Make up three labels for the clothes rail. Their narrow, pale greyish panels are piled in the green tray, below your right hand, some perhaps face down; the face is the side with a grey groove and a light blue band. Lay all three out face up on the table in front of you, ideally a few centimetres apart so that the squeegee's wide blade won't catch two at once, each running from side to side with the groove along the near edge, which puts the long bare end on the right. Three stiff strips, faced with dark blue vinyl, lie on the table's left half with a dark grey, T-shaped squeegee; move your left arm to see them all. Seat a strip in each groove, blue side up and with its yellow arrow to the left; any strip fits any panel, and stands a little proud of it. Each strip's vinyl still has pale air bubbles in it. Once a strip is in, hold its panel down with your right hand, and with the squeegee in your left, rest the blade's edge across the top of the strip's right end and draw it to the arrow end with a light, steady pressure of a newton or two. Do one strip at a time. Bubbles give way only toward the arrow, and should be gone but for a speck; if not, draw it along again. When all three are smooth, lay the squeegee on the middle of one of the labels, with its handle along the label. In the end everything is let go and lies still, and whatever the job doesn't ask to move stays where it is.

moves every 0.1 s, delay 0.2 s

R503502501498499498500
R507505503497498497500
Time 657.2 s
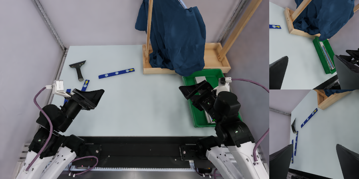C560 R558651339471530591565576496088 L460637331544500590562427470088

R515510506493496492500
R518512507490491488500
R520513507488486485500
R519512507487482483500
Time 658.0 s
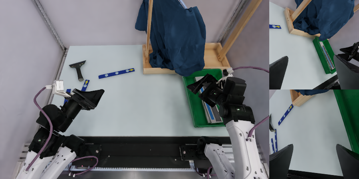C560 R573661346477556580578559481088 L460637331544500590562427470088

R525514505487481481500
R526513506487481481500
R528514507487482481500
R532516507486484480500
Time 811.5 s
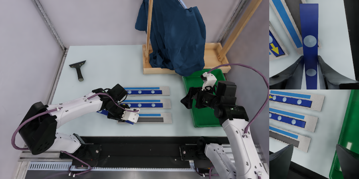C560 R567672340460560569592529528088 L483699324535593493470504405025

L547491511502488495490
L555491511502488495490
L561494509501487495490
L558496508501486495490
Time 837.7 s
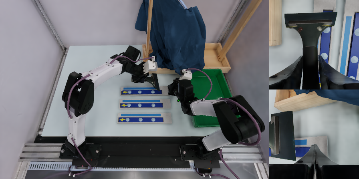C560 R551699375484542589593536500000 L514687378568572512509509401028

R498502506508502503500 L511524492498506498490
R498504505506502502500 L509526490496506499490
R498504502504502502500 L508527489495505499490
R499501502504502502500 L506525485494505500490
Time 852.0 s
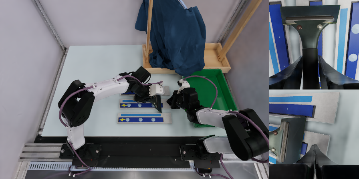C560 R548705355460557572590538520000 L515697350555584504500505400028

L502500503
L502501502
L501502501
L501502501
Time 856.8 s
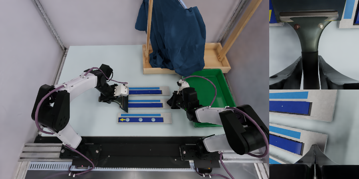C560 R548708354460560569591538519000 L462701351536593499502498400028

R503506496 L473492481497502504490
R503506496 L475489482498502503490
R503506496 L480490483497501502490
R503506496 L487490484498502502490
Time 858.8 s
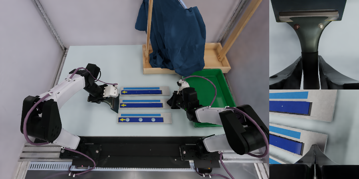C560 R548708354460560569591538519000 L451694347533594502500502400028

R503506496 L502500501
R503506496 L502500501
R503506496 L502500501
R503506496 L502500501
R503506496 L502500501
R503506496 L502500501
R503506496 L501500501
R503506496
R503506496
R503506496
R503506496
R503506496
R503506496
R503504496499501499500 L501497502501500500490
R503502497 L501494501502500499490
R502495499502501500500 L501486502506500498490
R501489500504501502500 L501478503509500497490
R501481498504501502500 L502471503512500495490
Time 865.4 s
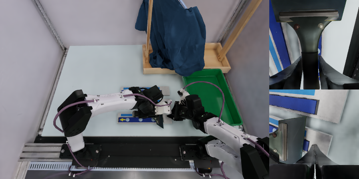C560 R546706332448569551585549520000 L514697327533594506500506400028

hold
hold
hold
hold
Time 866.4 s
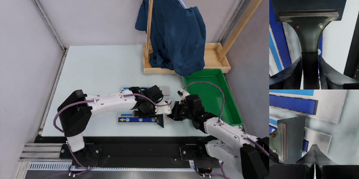C560 R546706332449569551585548519000 L515697327534594506501506400028

R505509497497500497500 L471513491493501509490
R504506498498500498500 L461516486491501511490
R504506498498500498500 L457513488492501511490
R504506498498501498500 L456508491493502510490
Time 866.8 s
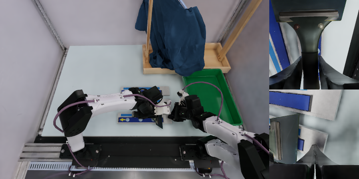C560 R547709331451572549587547518000 L512700326530595504501504400028

R504506498498501497500 L453505492494502510490
R504506498498501497500 L451505492494502511490
R503506498498500498500 L451504492495502511490
R503505498498500498500 L451504491495503511490
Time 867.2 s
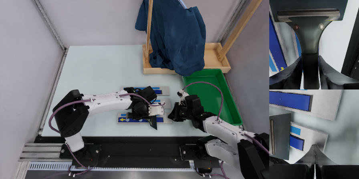C560 R547709331451572548586547518000 L503701326527596501501501400028

R503505498498500498500 L450505491495503511490
R503505498498501498500 L449505491494503511490
R503505498498501497500 L448505491494502512490
R503505498498501497500 L449505491494503512490
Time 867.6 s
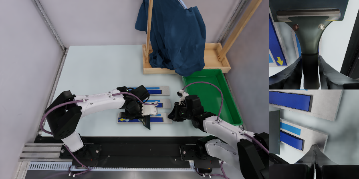C560 R547709331450572548586547518000 L494700326524597500501500400028

R504505498498501497500 L450505490494503511490
R505505498498501497500 L450505490495503511490
R504505498498501497500 L449505490494503512490
R504505498498501497500 L449505490494503512490
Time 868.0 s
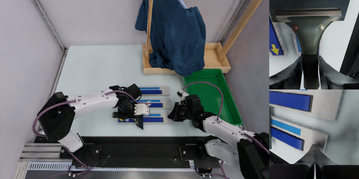C560 R547709331450572548586547518000 L485701326520598499501499400028

R504505498498501497500 L449505489494503512490
R504505498498501497500 L448505488494503512490
R504505498498501497500 L448504487494503512490
R504505498498501497500 L449504488493503513490
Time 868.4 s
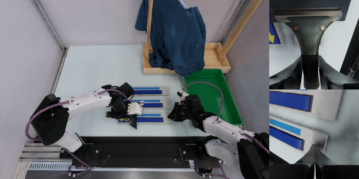C560 R547709331450572548586547518000 L476701327518598498501498400028

R504505498498501497500 L449504488493504513490
R504505498498501497500 L450504488493504513490
R504505498498501497500 L449504486493504512490
R504505498498501497500 L450504485493504512490
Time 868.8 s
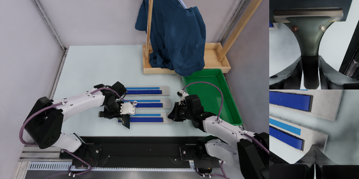C560 R547709332450572548586547518000 L465701327513599498502497400028

R504505498498501497500 L458503485493504511490
R504505498498501497500 L464499487495504509490
R504505498498501497500 L469495488498504507490
R504505498498501497500 L472493489499503506490
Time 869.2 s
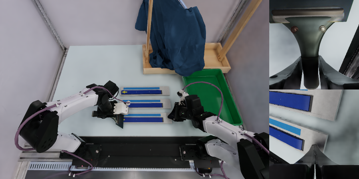C560 R547709332450572548586547518000 L458701327511599498501498400028

R504505498498501497500 L477491489500502505490
R504505498498501497500 L482492490500502504490
R504505498498501497500 L484495490499502504490
R504505498498501497500 L484495490499502504490
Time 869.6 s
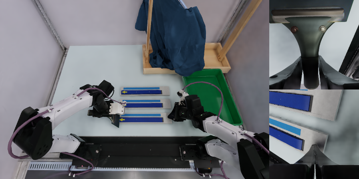C560 R547709332450572548586547518000 L453698328510599504500504400028

R504505498498501497500 L485495490499501505490
R504505498498501497500 L485497490498501505490
R504505498498501497500 L486500489497501505490
R504505498498501497500 L487503488495501505490
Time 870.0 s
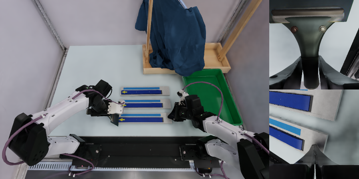C560 R547709332450572548586547518000 L452695329511599509500509400028

R504505498498501497500 L488505488494501505490
R504505498498501497500 L488505488494501505490
R504505498498501497500 L488505488494501505490
R504505498498501497500 L489505489495501505490
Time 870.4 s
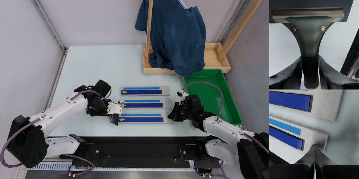C560 R547709332450572548586547518000 L452694328511599509500509400028

R504505498498501497500 L493503492496501504490
R504505498498501497500 L496501496498501502490
R504505498498501497500
R504505498498501497500
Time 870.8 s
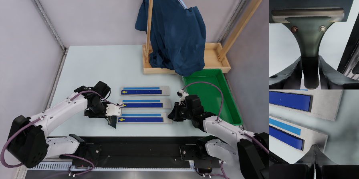C560 R547709332450572548586547518000 L449695326507600505499505400028

R504505498498501497500
R504505498498501497500
R504504499498501498500 L501497502502500499490
R503501499499501499500 L501494502504500499490
R502497501501501500500 L502485504510500497490
R500492502503501502500 L503476505515500496490
R498486503505501504500 L507472507518499494490
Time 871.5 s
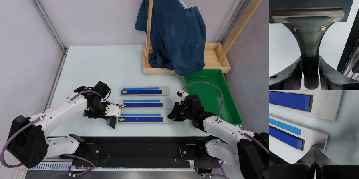C560 R547709332450572548586547518000 L449695326507600506498506400028

R497480505507501505500 L511474508519499494490
R496472504508500504500 L523485511511498494490
R496467503508500502500 L533493515504498493490
R500458502508501499500 L542500520500498491490
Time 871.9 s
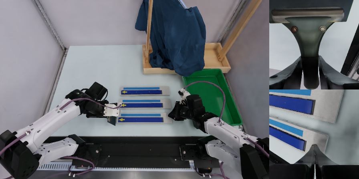C560 R547706333450569553586547520000 L450688327512597521497521402028

R504449505510501497500 L550498525500497489490
R505451504509501496500 L550495526502498487490
R513457503507500494500 L552494524502498486490
R521464502505500493500 L552495522501498486490
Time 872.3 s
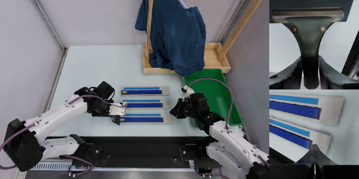C560 R548694334451563560586545523000 L456690329511598517497517402028

R527464504505500493500 L552496521501498486490
R531463507507500494500 L555496521500499486490
R530464506508497495500 L555496521500499486490
R527467506507495495500 L554495520500499486490
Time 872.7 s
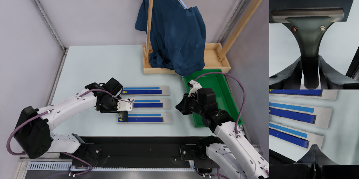C560 R556684337458563565590537522000 L466692333515598514498515401028

R520472504506493496500 L558496521499499485490
R512475503506492498500 L561497521498499485490
R503480502505492499500 L555496519499499486490
R498486500504493501500 L557497518498499485490
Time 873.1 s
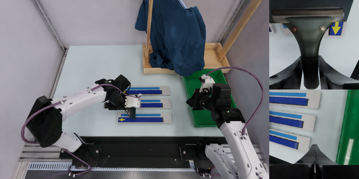C560 R568675340465561571593528522000 L478694338521597510499511401028

R494487500503494502500 L557497517498499485490
R493487501503495503500 L552495516498499486490
R493487501503496503500 L557496517498500485490
R493486502504497503500 L557497516497500485490
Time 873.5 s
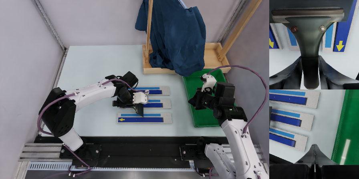C560 R569676340464563569593527525000 L489697343526596506500507400028

R494485502504497503500 L552495514498500486490
R495486502504498503500 L548501512498500487490
R496490501503498502500 L541504508499500488490
R497496500 L536503507499500489490
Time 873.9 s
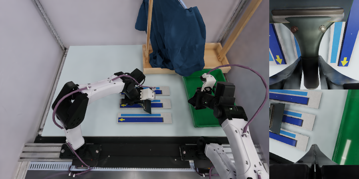C560 R568674340462562569592528526000 L497699346530595503500504400028

L532504507501500489490
L528503506501500490490
L526502506502500490490
L523504503501500491490
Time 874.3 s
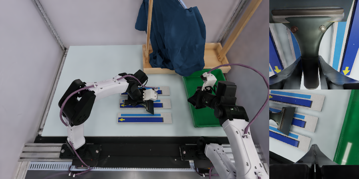C560 R567672340460559570591529529000 L501704348532595501500501400028

L520506501500500492490
L518507499499500493490
L516508497498500495490
L516506497498500495490
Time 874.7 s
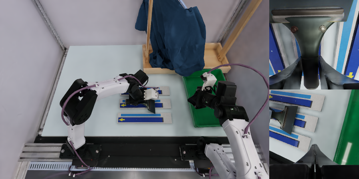C560 R567672340460559570591529529000 L503705349534594503500503400028

L516505497498500495490
L516503498499500494490
L516502498499500494490
L515502498499500495490
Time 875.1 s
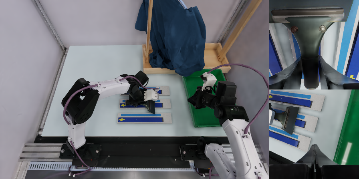C560 R567672340460559570591529529000 L503707349534594502500502400028

L515502497499500495490
L514502497499500495490
L514502497499500495490
L513502498499500496490
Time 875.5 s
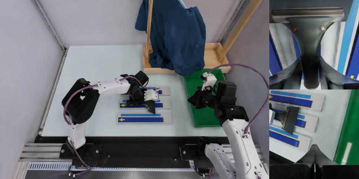C560 R567672340460559570591529529000 L503707349534594502500502400028

L509500498499500497490
L505499499
L502498500
L502498501
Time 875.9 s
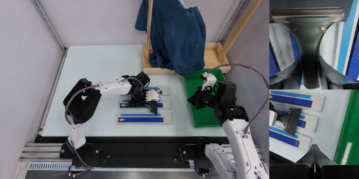C560 R567672340460559570591529529000 L506708348537593501500501400028

L502499500
L502499501
L502499501
L502499501
L501499501
L501499501
L501499501
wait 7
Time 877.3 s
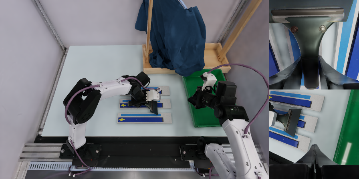C560 R567672340460559570592528528000 L506708348537593500500500400028

L500499501501500500538
L500499501501500500538
L500499501501500500535
L498500501
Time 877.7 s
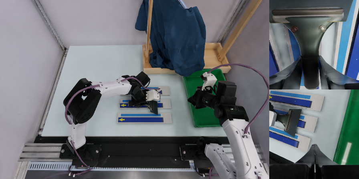C560 R567672340460559570592528528000 L507708348538592500500500400045

L497500500
L497500500
L497500500
L497499500
L497497501501499501500
L498493501502499500500
L499489502503499499500
L500484502503499498500
L501480503504499496500
L501476503504499491500
L502474503503499486500
L502476502502500480500
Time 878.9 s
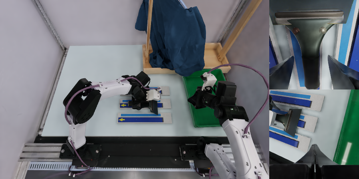C560 R567672340460560570592528528000 L508706348540592501500502400065

L502482499499500475500
L502486499498500473500
L505485499498501470500
L509481499499502468500
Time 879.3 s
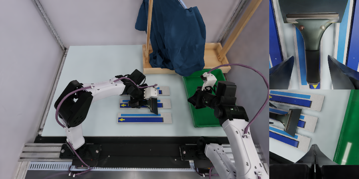C560 R567672340460560570592528528000 L507702349555584503502502400065

L511478498499502467500
L511476497500502468500
L511475495500502469500
L509476494500502474500
